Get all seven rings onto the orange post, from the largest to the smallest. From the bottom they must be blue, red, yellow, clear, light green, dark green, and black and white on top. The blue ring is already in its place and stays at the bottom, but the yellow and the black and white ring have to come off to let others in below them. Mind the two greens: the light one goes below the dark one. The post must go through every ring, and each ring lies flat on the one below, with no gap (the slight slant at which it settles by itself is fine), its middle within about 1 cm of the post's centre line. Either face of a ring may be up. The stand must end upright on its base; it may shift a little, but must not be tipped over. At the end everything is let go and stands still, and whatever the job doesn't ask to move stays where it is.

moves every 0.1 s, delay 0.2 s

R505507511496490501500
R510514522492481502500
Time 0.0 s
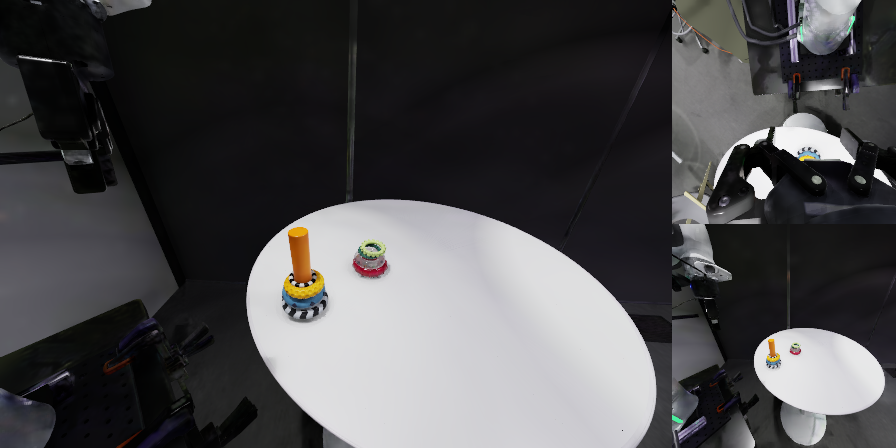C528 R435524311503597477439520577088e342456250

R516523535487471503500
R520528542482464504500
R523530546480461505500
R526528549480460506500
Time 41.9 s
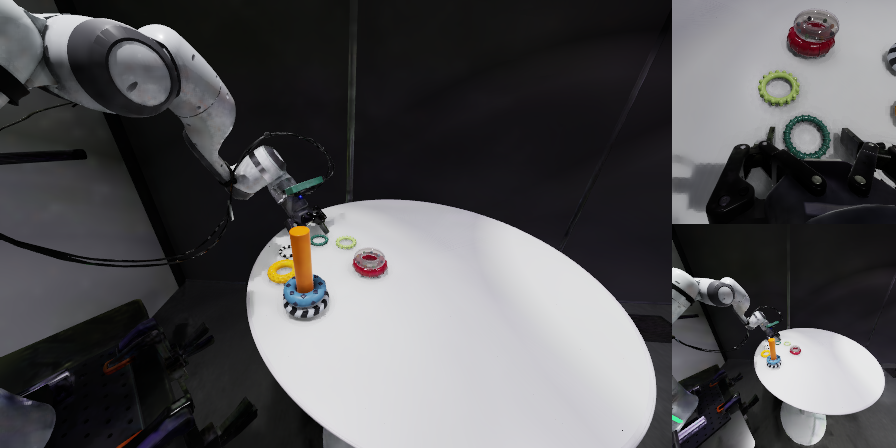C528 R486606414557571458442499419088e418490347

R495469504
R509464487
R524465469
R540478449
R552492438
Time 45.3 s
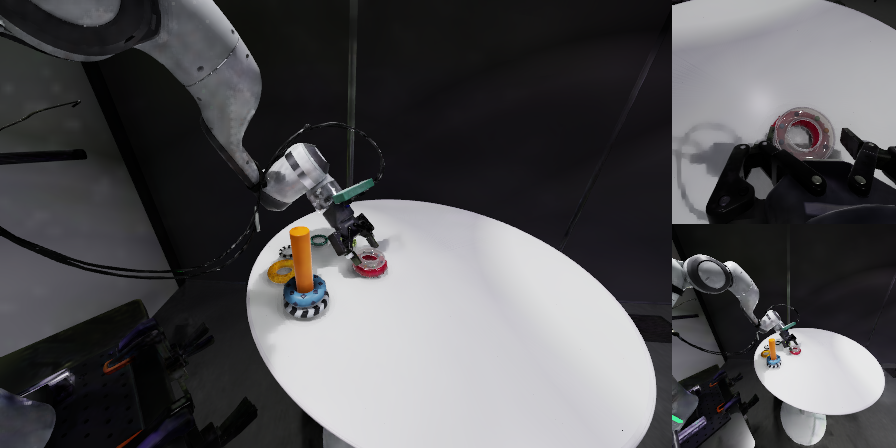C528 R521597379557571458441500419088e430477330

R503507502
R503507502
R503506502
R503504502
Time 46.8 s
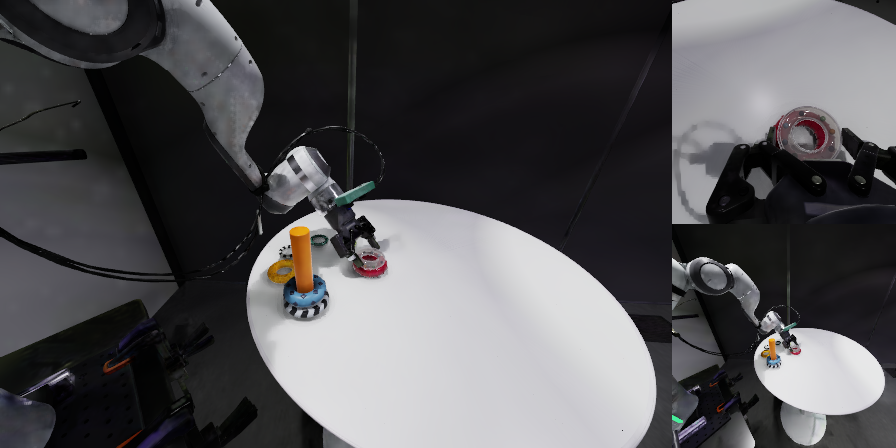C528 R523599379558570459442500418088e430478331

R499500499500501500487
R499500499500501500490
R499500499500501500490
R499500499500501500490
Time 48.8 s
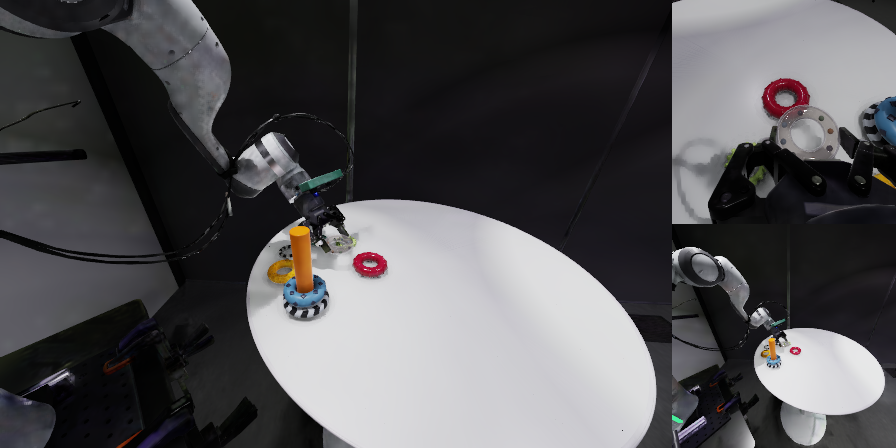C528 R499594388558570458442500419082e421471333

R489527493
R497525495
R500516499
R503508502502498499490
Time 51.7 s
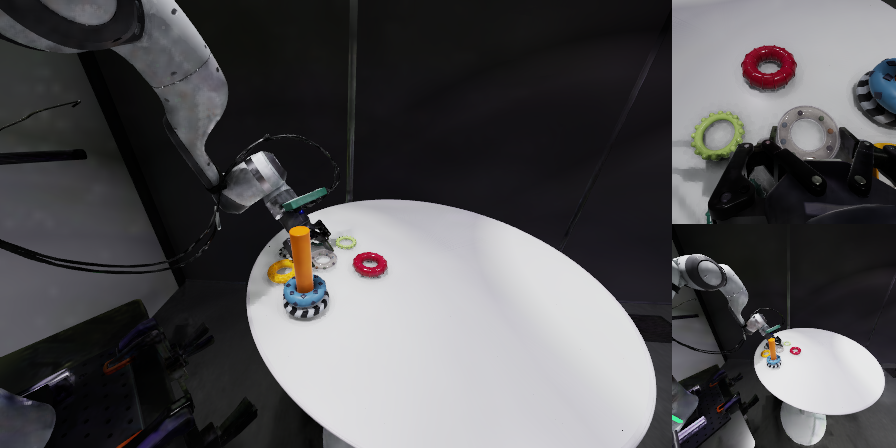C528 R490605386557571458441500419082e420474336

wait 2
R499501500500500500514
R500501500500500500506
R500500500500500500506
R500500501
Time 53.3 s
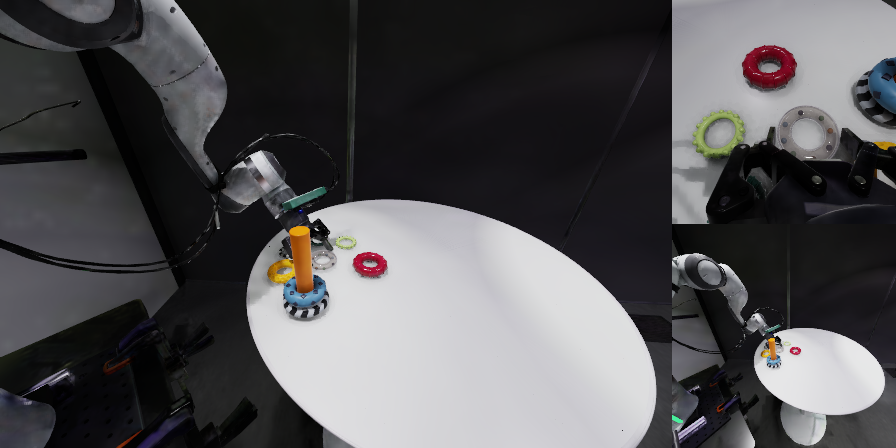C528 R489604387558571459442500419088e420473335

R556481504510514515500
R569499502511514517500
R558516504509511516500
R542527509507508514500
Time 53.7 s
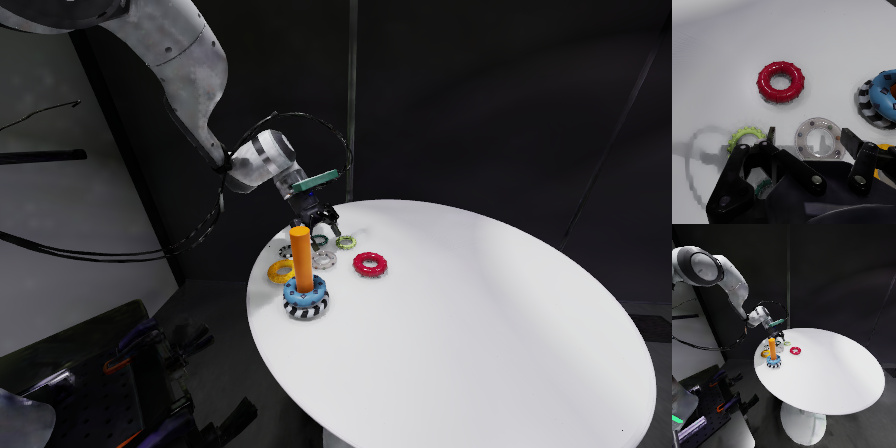C528 R498594390549578461434504425088e422471331

R520528514504504510500
R505524517502501507500
R497517516501500505500
R496512513500500505500
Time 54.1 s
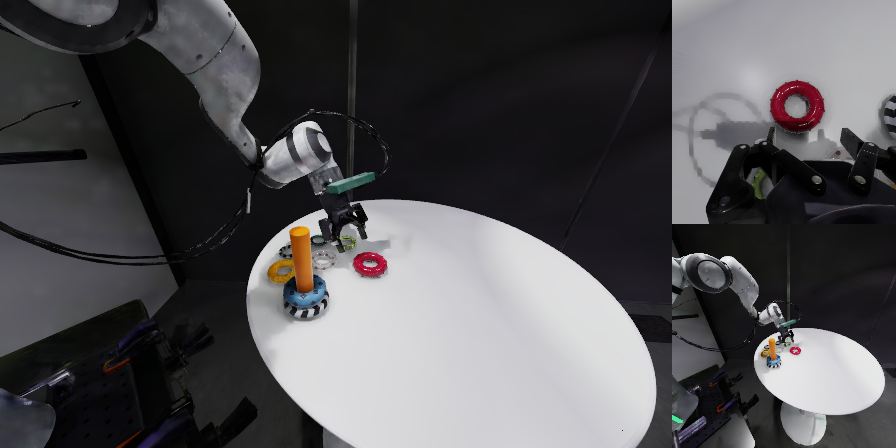C528 R512596388538585463428503431088e431476328

R497509510500500504500
R498508508500500504500
R499507505499500503500
R499506503
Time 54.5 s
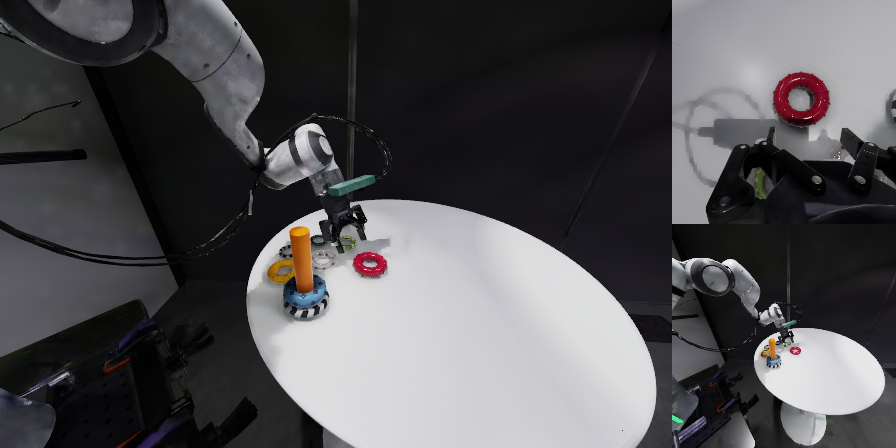C528 R511598391536586464427502431088e432478329

R500503501
hold
R501498498
R501497497
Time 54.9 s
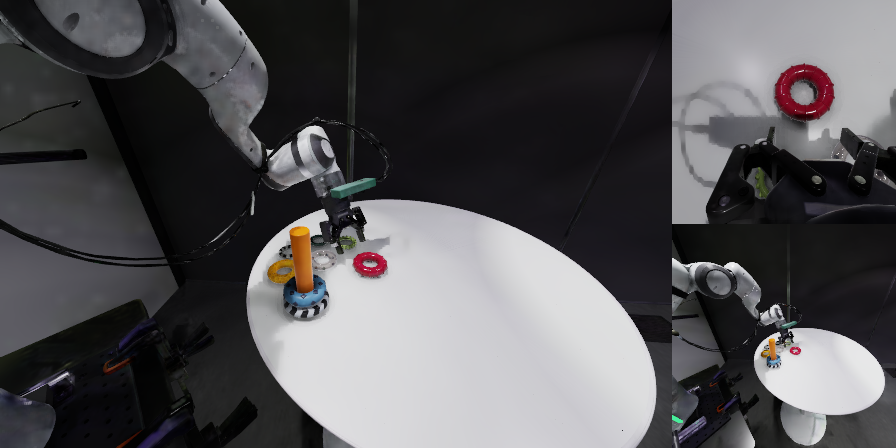C528 R511600392534587464428500431088e432480331

R501498497
R500498497
R499499498
R499499499
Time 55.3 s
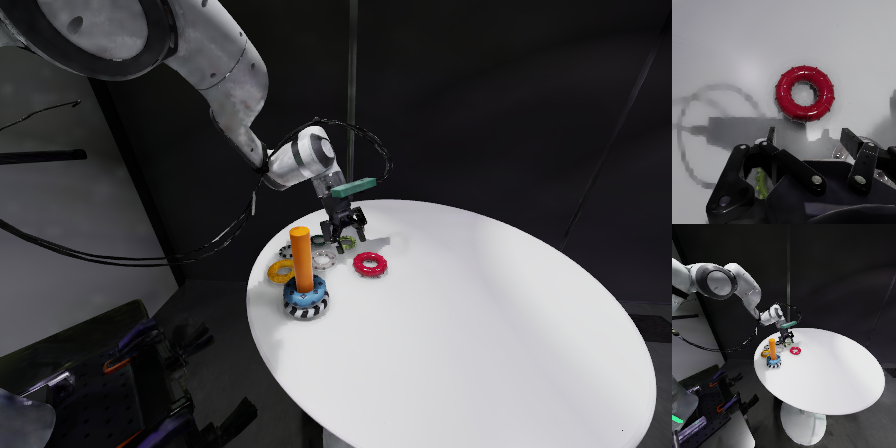C528 R511600392534587464427500431088e432481331

R498499499
R498499499
R499499499
R499499498
R499499498
R499499498
R499499499
R499499499
R499499499
R502508495
R506517491
R510521488
R514524488
R515521491
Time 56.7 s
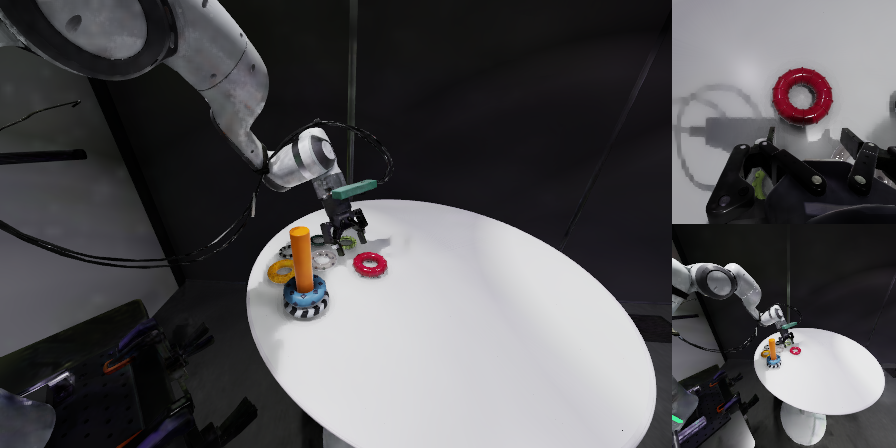C528 R512601390534586462427499432088e432481331

R516517493503498500500
R515513495503498500500
R515510497503497499500
R512509500502497499500
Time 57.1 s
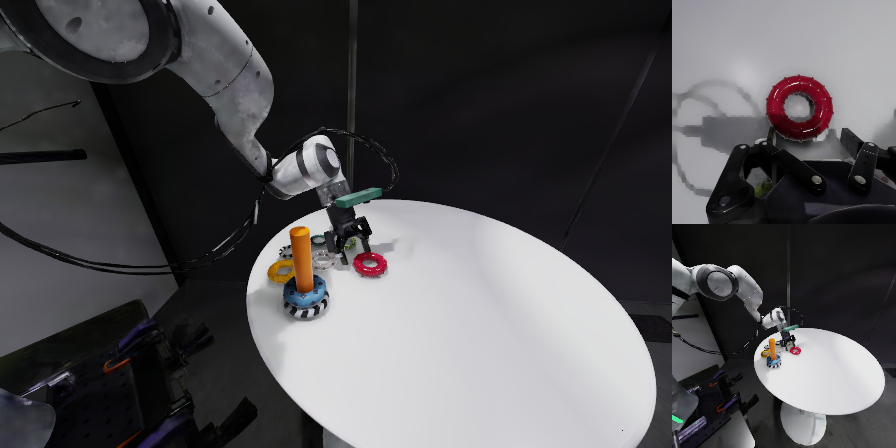C528 R514605385533586461426498432088e434482330

R509509502502497499500
R507508504502497499500
R506508505502497499500
R506508505502497499500
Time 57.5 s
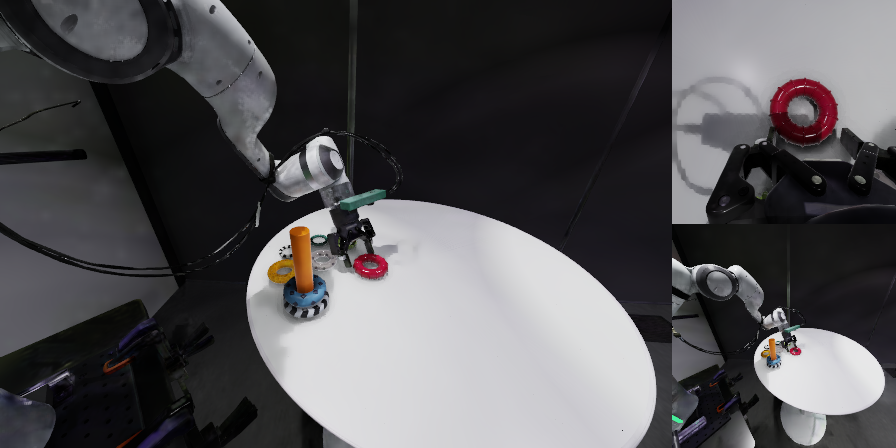C528 R516605383533586461426498433088e434482330

R506508505502497499500
R506508503
R504506502
R502504502
R501501503
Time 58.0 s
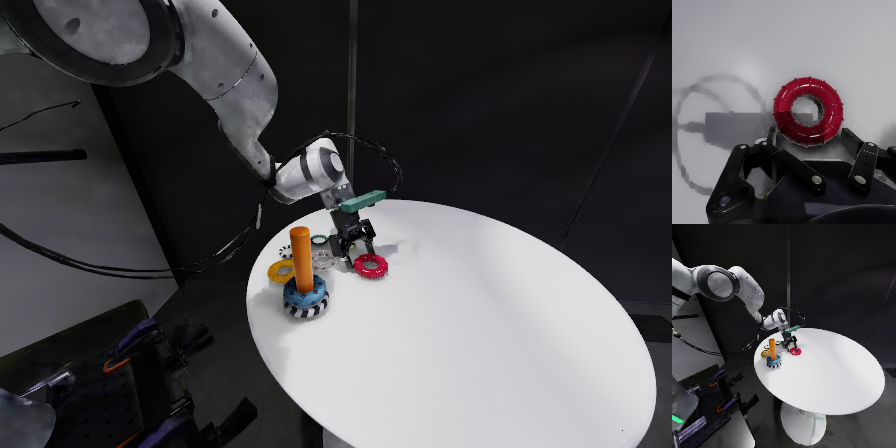C528 R517607384534586463428499431088e435483330

R500499503
R500498503
R501498502
R501498501
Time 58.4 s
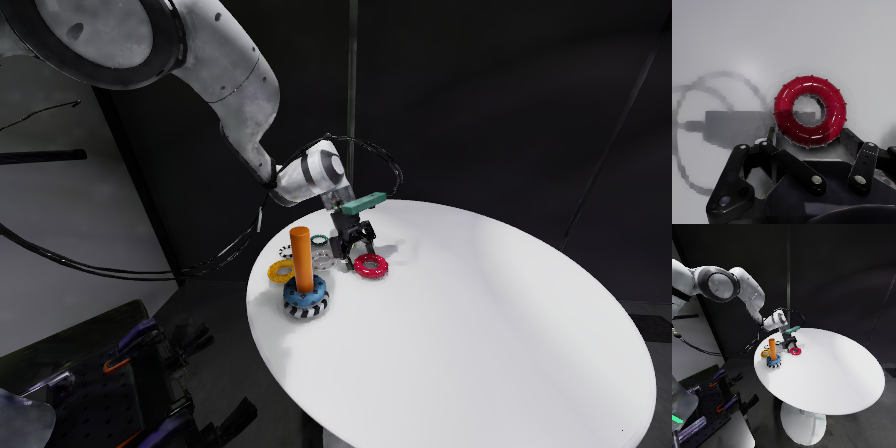C528 R517608384535587464428500430088e436483329

hold
hold
hold
hold
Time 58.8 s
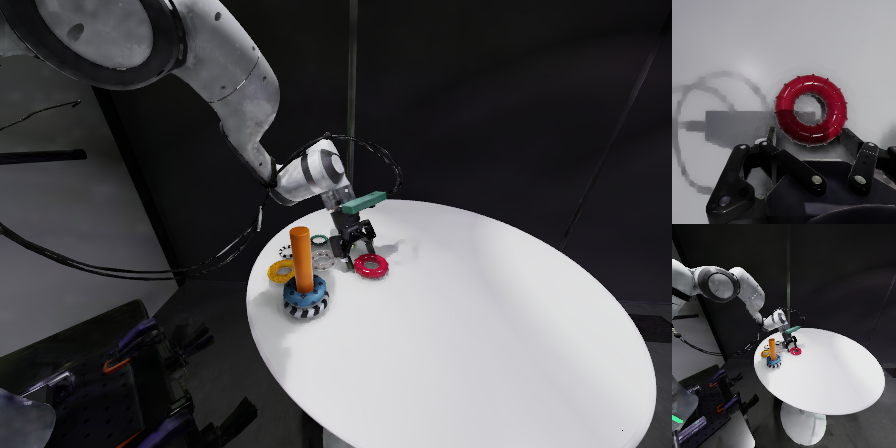C528 R518607385535587464428500430088e436483329

R500500497
R500500494
R500500494
R500500495
R499500496
R498500497
R498500498
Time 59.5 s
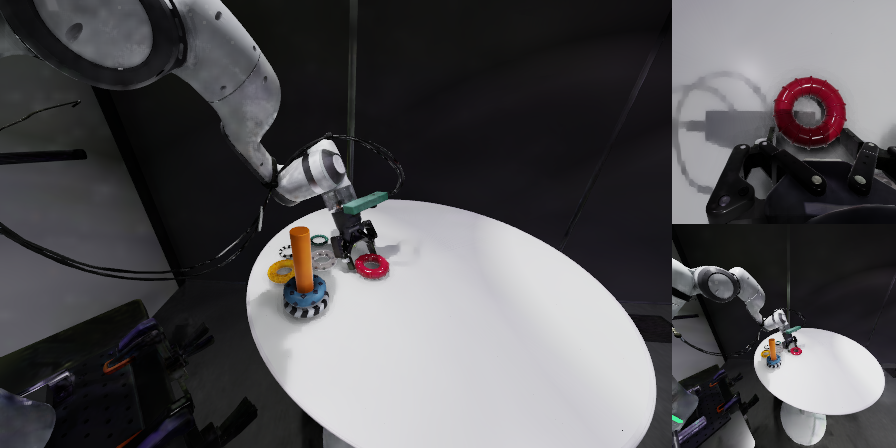C528 R518607384535587464428500431088e436483329

R498500498
R498500498
R498500498
R497500498
R498500498
R498499499
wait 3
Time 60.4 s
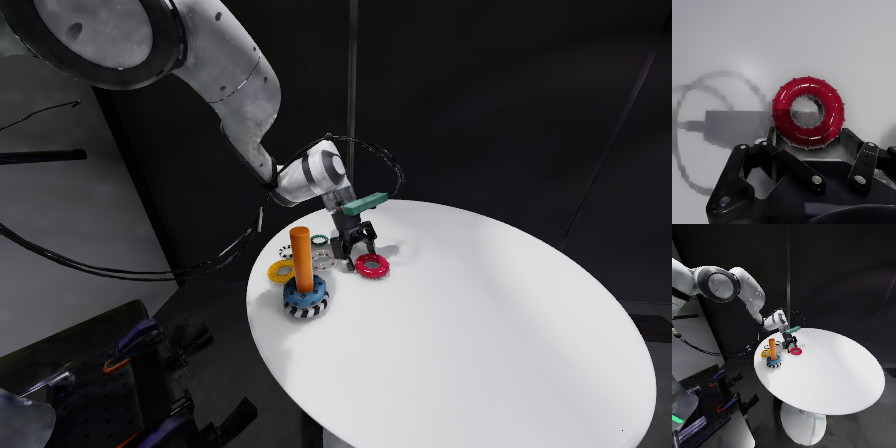C528 R518608384535587464428500431088e436483329

hold
hold
hold
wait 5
R500501500500500500480
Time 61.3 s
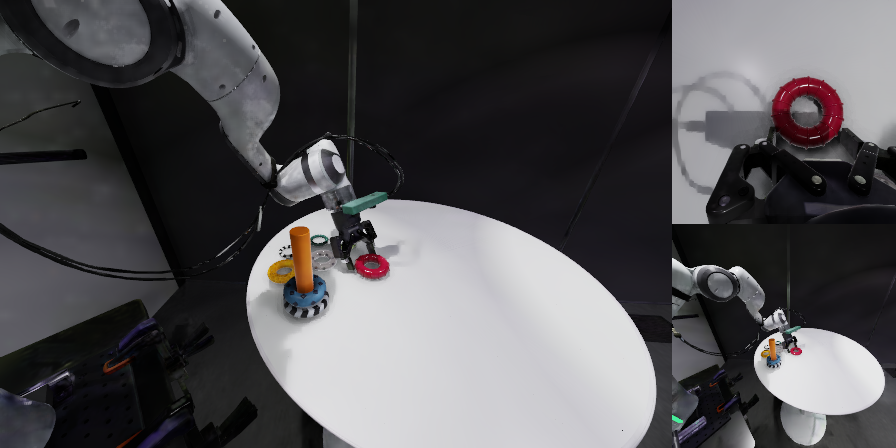C528 R518607384535587464428500431088e436483329

R500501500500500500480
R501501500500500500483
R501502499500500500486
R501501500500500500486
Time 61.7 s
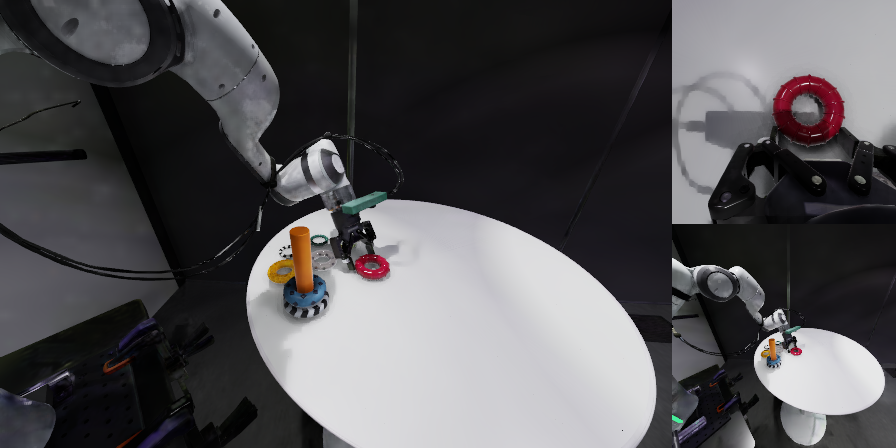C528 R518607384535587464428500431082e436482329

R501501500500500500486
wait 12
R501487500
R500472500
R493448496
R485427490
R471415481
R457412475499500503490
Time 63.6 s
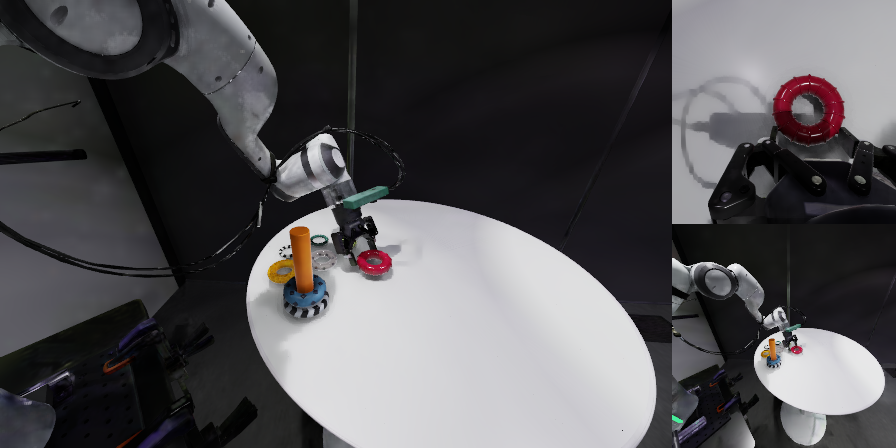C528 R519601384536586464428502431082e434479327

R449414469499500504490
R445417466499499505490
R445419464499499505490
R446420464500499505490
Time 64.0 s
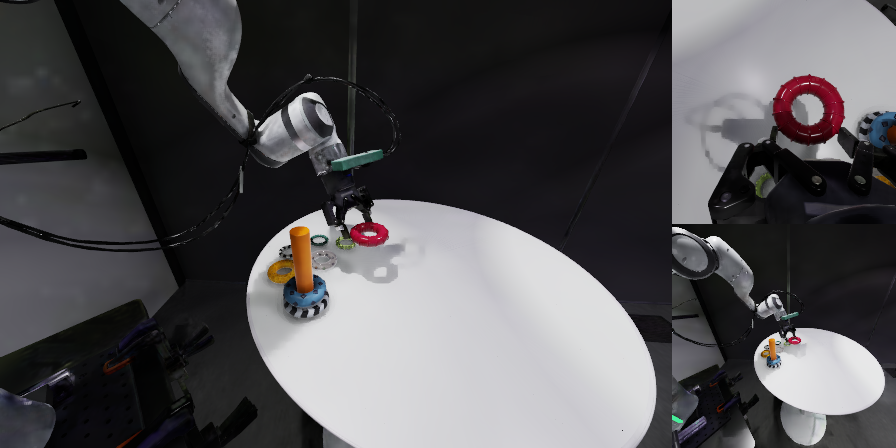C528 R513577380538585464427503431082e424464320

R442431461500499504490
R438443458500498504490
R436473457499498504490
R436499457499498503490
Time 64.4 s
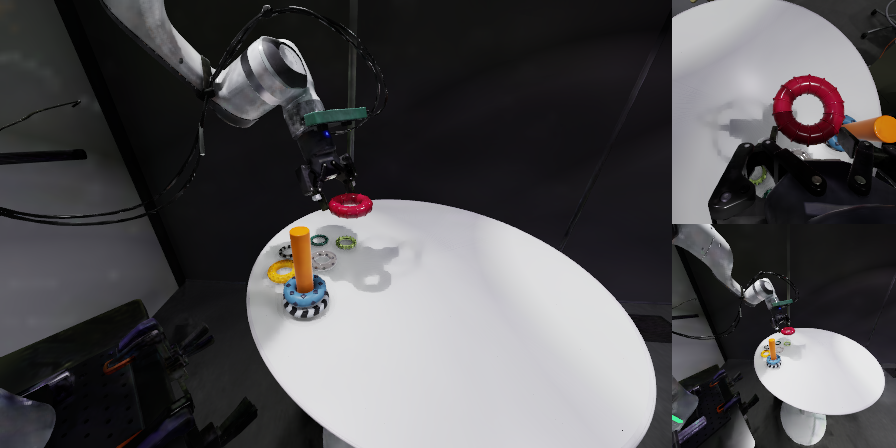C528 R500555372537586464427503432082e410450308

R443514462499499503490
R451520469
R462516478
R470510485503500501490
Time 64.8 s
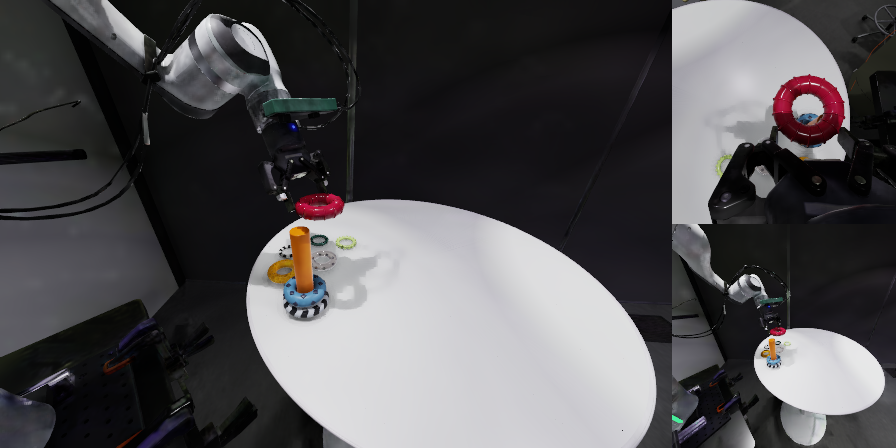C528 R485553360536585462428499431082e398443299

R480503493503500501490
R487498498503500501490
R491495502503500501490
R493495504503500501490
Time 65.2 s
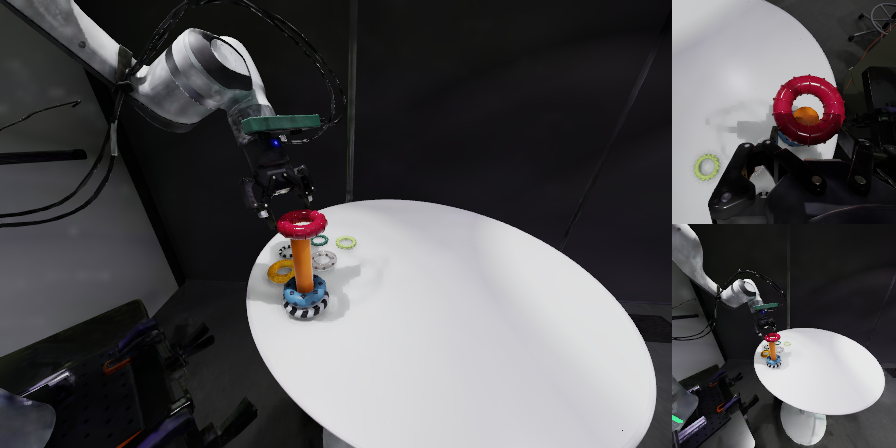C528 R478558355535585462428498431082e394441296

R493495504
R493495504
R494495503
R497496501
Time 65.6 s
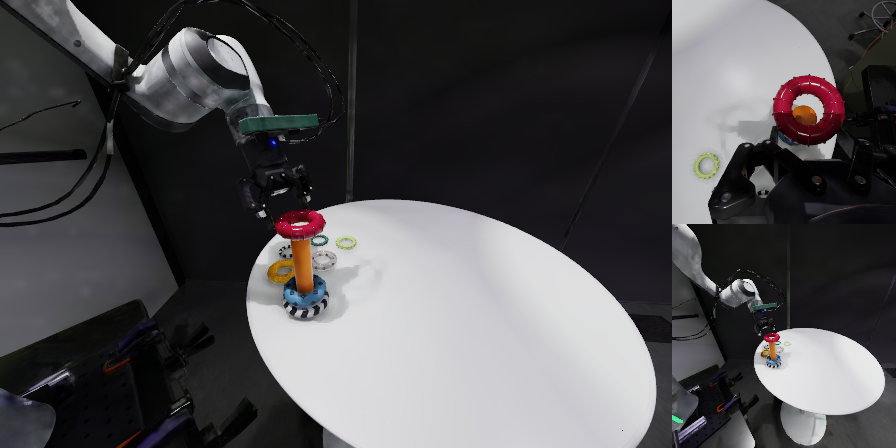C528 R477558355535586462427499431082e393441295

R499498499
hold
hold
hold
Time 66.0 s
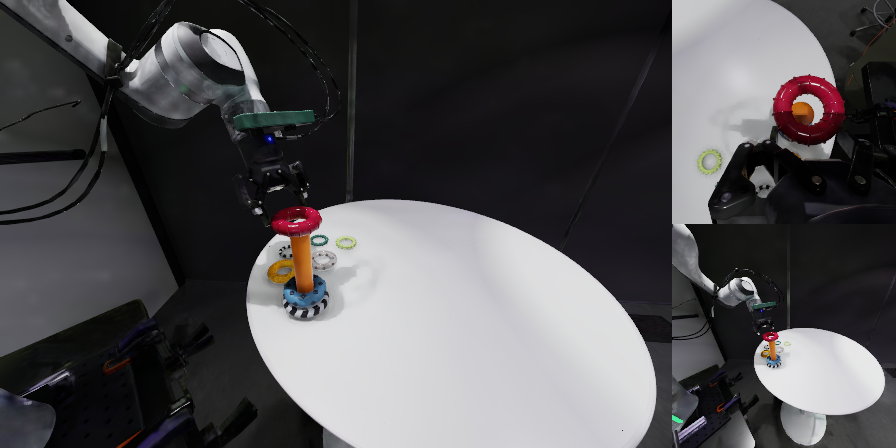C528 R476556355534587464427500432082e392441294

hold
hold
hold
hold
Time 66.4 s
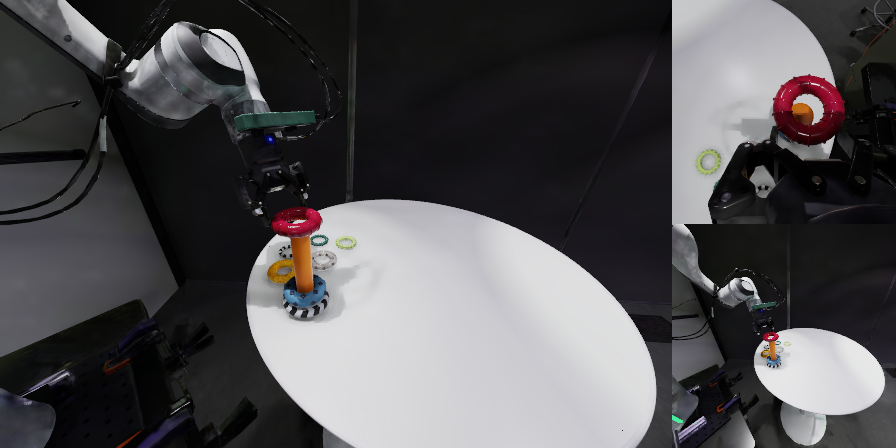C528 R476557355534587464428500431082e392441294

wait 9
R501500504
R502500507
R502500507
R502501506
R501501505
R501501504
R501500503
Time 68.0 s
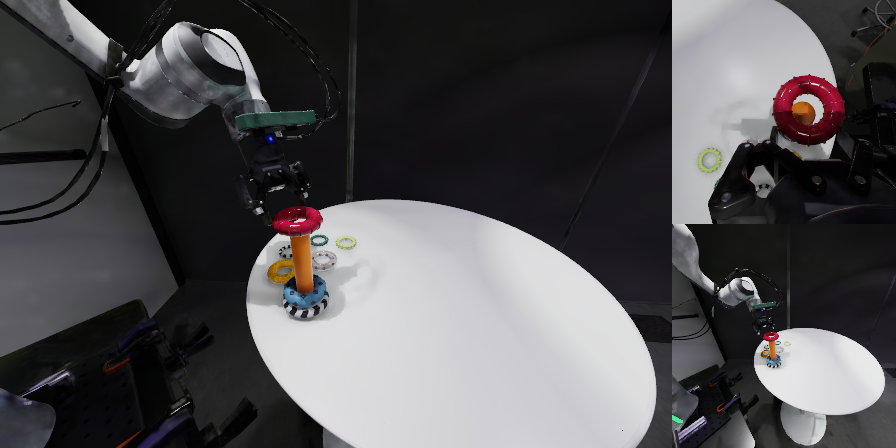C528 R476557356534587464428500431082e392441295

R501500503
R501500503
hold
hold
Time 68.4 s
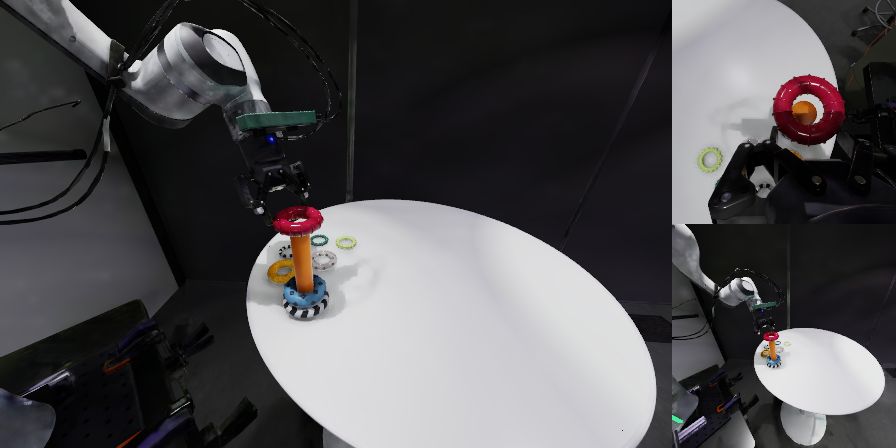C528 R476557356534587464428500431082e392441295

hold
hold
R499499498
R499499498
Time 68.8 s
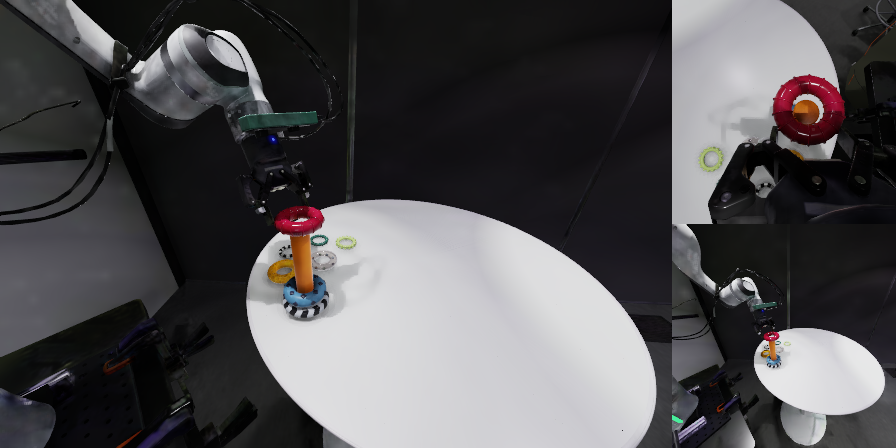C528 R477557357534587464428500431082e393441295

R499499498
R499499498
hold
hold
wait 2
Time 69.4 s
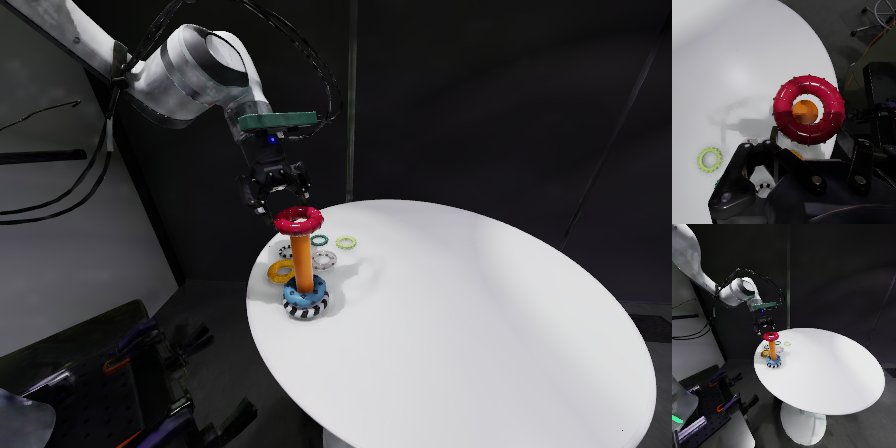C528 R476557357534587464428499431082e393441295

R500505499
R500510499
R500516499
R500521500
R501528500
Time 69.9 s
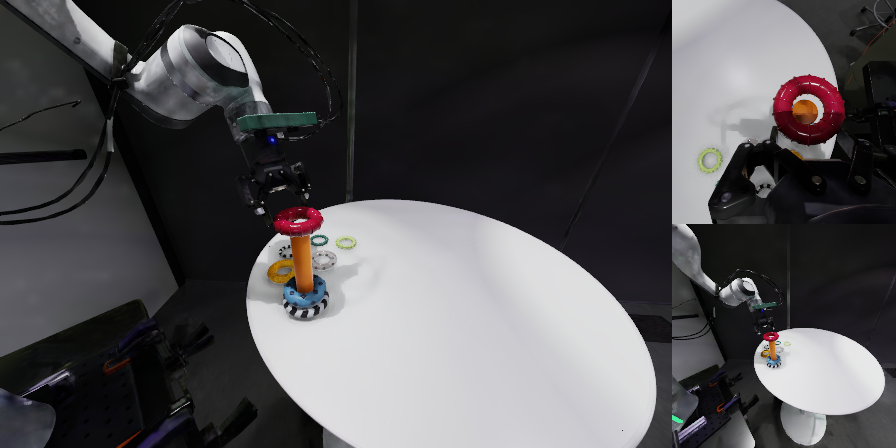C528 R476557357534587464427499431082e393441296

R502534500
R503544500501497498490
R504552499501497498490
R504558498501497498490
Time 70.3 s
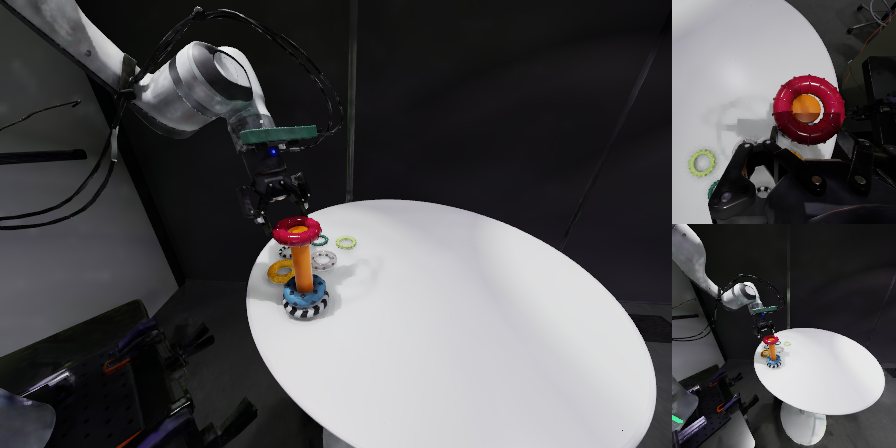C528 R475564357532587462426498432082e397442298

R504561498501498499490
R504558499
R503554500502498499490
R503544501502497499490
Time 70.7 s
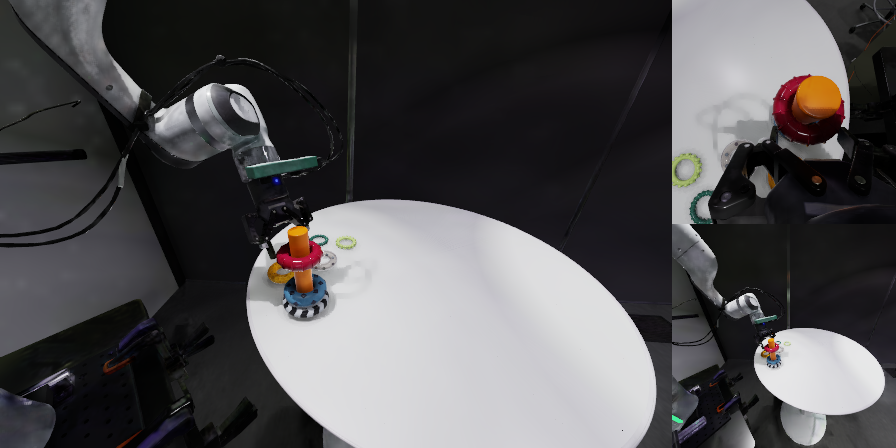C528 R475579356533586462426498432082e404446304

R503535502502497499490
R504522503502497499490
R504512504502498499490
R504506505502497499490
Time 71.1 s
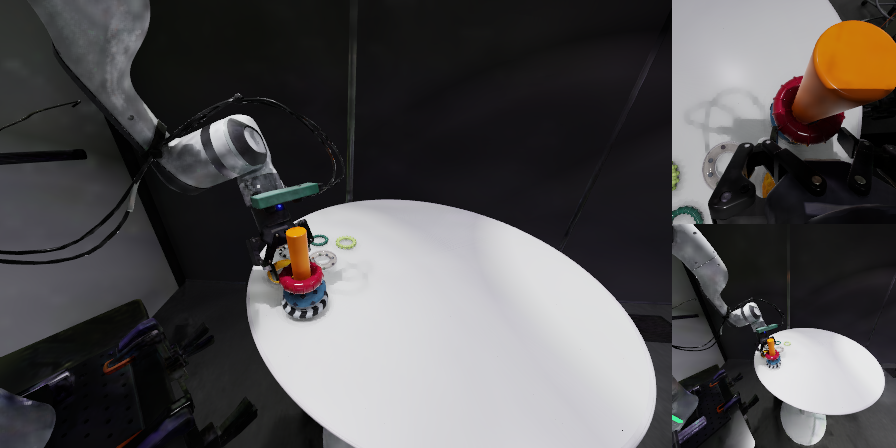C528 R475591355533586461426498432082e410449308

R504504505502497499490
R504504504502497499490
R504504503502497499490
R503504502502498499490
